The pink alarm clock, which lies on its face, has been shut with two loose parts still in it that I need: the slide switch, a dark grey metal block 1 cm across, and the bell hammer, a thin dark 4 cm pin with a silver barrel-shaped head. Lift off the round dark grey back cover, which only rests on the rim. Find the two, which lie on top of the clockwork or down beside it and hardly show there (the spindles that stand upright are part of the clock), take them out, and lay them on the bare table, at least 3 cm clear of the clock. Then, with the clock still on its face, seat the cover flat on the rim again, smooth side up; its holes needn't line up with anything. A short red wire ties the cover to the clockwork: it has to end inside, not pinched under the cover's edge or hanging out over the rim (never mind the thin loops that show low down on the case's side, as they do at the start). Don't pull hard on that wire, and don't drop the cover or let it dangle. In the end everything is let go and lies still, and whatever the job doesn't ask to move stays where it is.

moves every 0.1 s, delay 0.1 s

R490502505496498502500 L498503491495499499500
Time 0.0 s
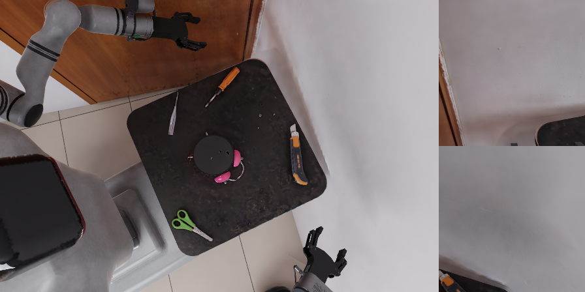C580 R565688227556556561572504431066e467651176 L487687360580557521524502403066e394651297

R481504509493496504500 L497507482490499498500
R472507514490494505500 L496509476487499498500e486498497
R468508516489493505500e500498489 L495510476486498498500e482497499
R470506517490493505500e504496485 L493509481488498499500
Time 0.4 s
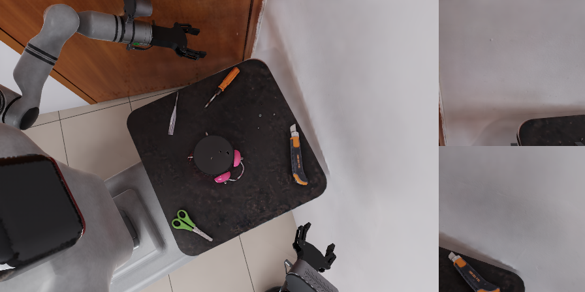C580 R555690233547566558577502436066e467651176 L486690351581557513526485404066e391650296

R472507508488494505500 L494509481488498499500
R472507508487494505500 L495509476487499498500
R472505514489493504500e515497496 L496509476487499498500e483496498
R471505515489494505500e519495495 L496509477487498498460e480495501
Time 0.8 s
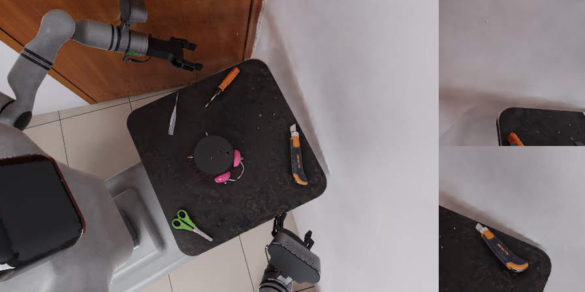C580 R543693238537578550582499442066e470650175 L485693342582557504527468409066e387650294

R471506511487493504500 L492509480488498498460
R475505511489493504500 L493509481488498499462
R473505514490494505500e525494508 L496509478487498498482
R469505517489493505500e529492511 L496509475486498498493e486496498
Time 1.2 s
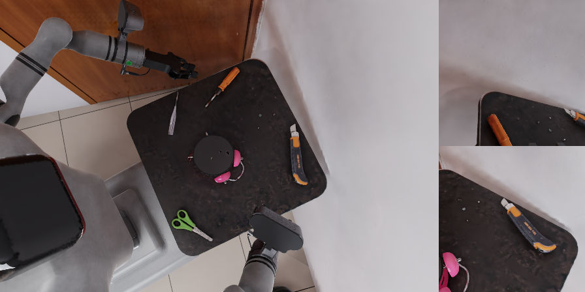C580 R530696243526588540586498449066e478649177 L482696335584555497529452417018e382649293

R474504512488492504500 L496509476487499498500e483494501
R475505512488493504500 L493509481488498498500
R470505515489493505500 L494509480488498498500
R469504518490493505500e524489524 L496508477488499498500e492497498
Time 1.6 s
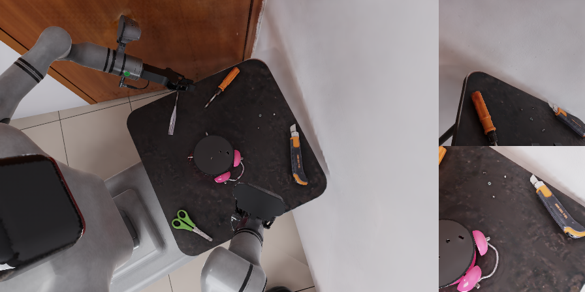C580 R519699248516595526591496459066e487646185 L480700325585551489529437428017e378647292

R470505517490494505500e526486525 L496507477487499498500e490496500
R472505514488492505500 L493509479487498499500
R474504513489493505500 L495509480488498499500
R468504517490493505500 L497508477487498498500
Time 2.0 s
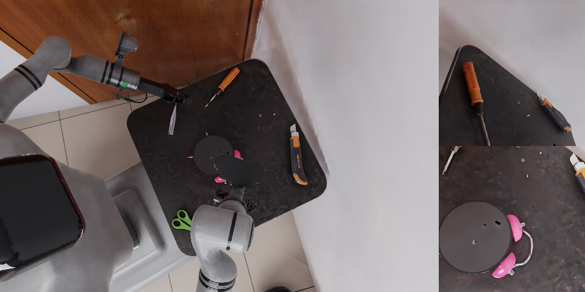C580 R509701253508599514594497466066e494642195 L479703317586547483528426439017e377647291

R465505518489493506500e509483537 L496508476486498497500e495498499
R467504517490493506500e511480534 L496507477487499498500e494497502
R485500510495495502500 L494509477486498498500
R498499503 L494511471483498497500
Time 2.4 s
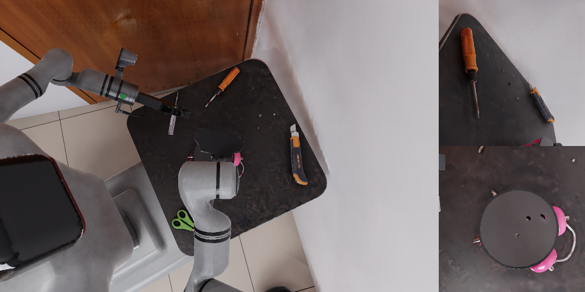C580 R497703259500600500597500474066e496636209 L477707307589540476527414456017e376647289

L495510468482498497500
Re513490497 L498506475485498497500e502501501
Re516488496 L499505480488498498500e501500504
R505499500 L498503491494499499500
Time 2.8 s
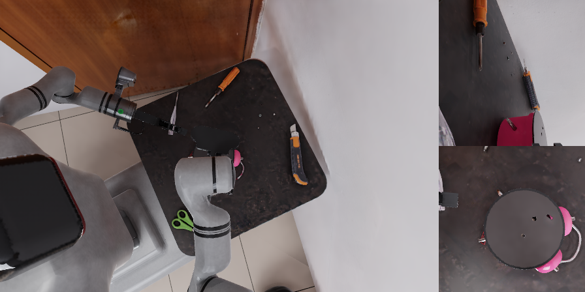C580 R496703259500600500597500475066e498634209 L475711295590531471525406477017e378648289

L498502492495499499500
L499503490494499499500
R498500500e512490497 L500503489494499499500
Re514488497 L501501492496499499500e501500506
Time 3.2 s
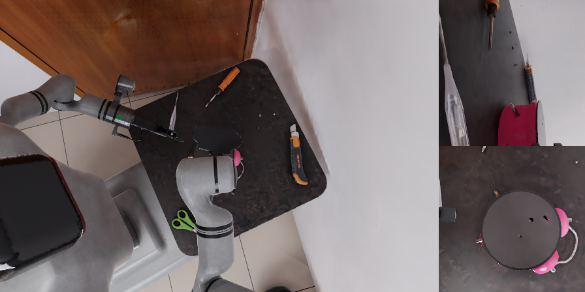C580 R496703259500600500597500475066e500633209 L474712292591528470524404485017e379648289

R502499500 L500501493496500499500e500499508
R500500499 L498503496496500499500
L499502495497500499500
L501501494496499499500
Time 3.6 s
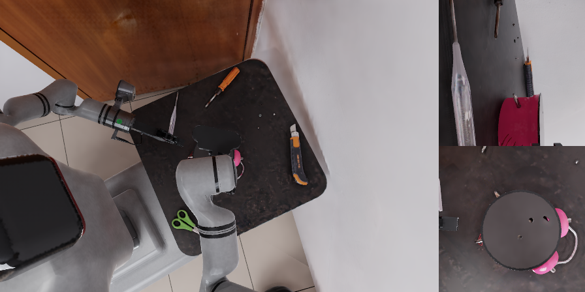C580 R496703259500600500597500475066e503630209 L473713289591526468524403489017e380648291

Re509491498 L501500496
Re509492498 L501499498
hold
hold
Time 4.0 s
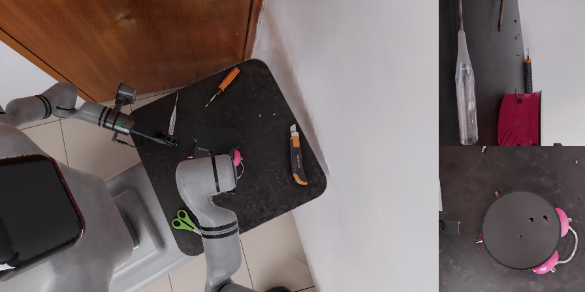C580 R496703259500600500597500475066e504629209 L473714288592524468523403492017e381649291

hold
hold
hold
hold
hold
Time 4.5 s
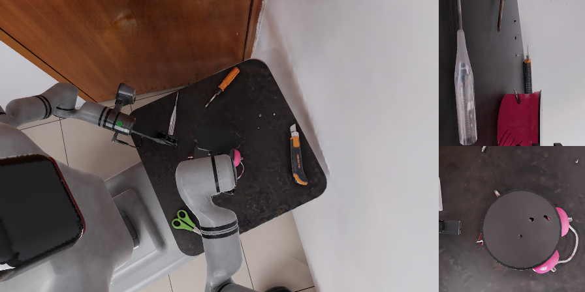C580 R496703259500600500597500475066e505628209 L474713288592524468523403492017e381649291

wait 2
L503501500
L505502499
L506503499
L506503500
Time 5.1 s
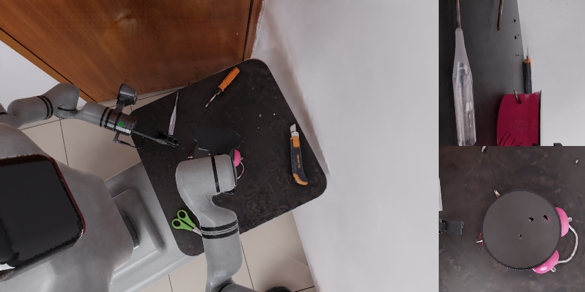C580 R496703259500600500597500475066e505628209 L475714288592524468523403492017e382649291

L507503500
L506502500
L506502499e501500507
L506503499e502500508
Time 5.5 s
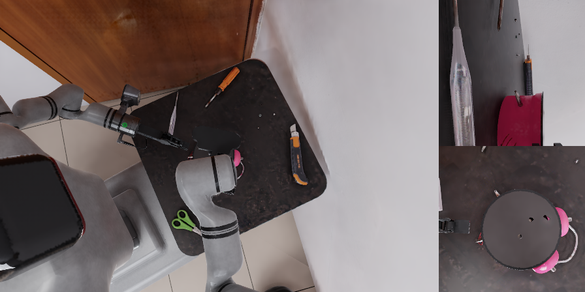C580 R496703259500600500597500475066e505628209 L478714287592524468522403493017e384649292

L505504502
L505503501
L506502499
L506502498
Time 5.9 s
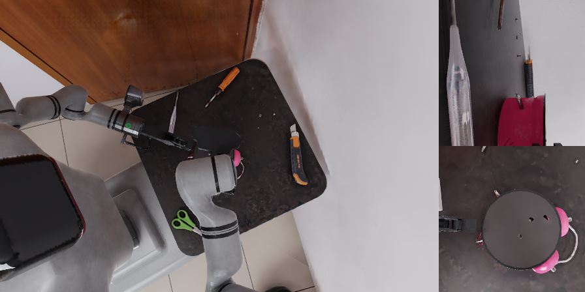C580 R496703259500600500597500475066e505628209 L480715287592524468523403492017e386650294

L506503498
L506505499
L504503499
L502502499
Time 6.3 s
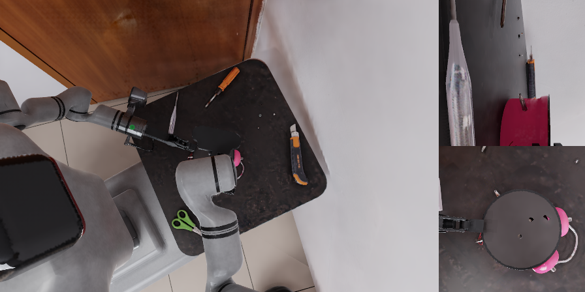C580 R496703259500600500597500475066e505628209 L482717287592524469523403492017e388650294

L501504500e503500508
L501504500e504500509
L500504503
L499505502
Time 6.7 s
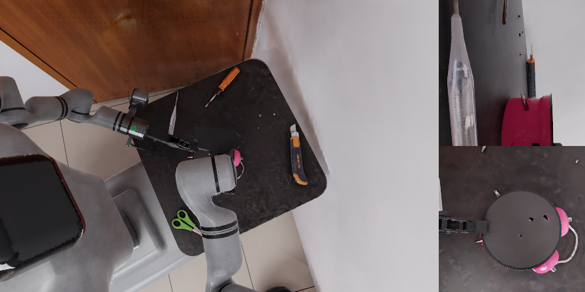C580 R496703259500600500597500475066e505628209 L482718286592524469522403493017e390650296

L500505500
L500500500
L500500500500500500500
L498501500
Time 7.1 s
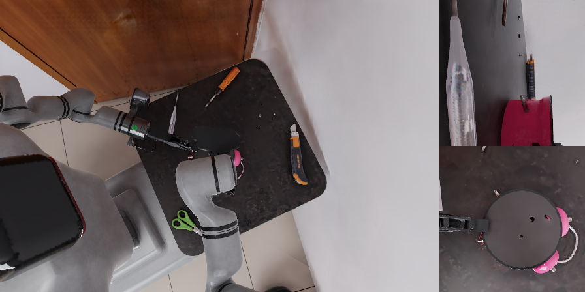C580 R496703259500600500597500475066e505628209 L482718286592523469522403492017e391650296

hold
hold
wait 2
L499502501
L498502501
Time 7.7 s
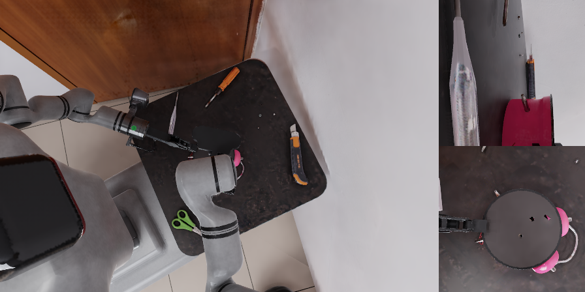C580 R496703259500600500597500475066e505628209 L482718286592523468521403493017e391650297

L497502501
L496502502
L498498501
L499496501
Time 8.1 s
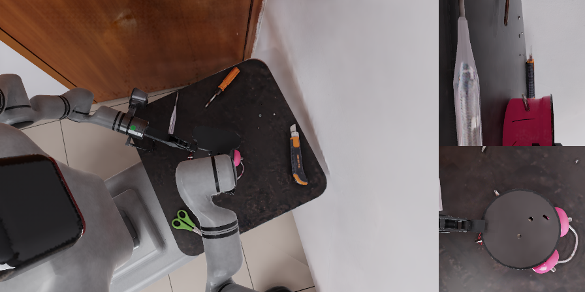C580 R496703259500600500597500475066e505628209 L482717287592522469521403493017e391650297

L499497500
L499499500
L500499499
L500500498
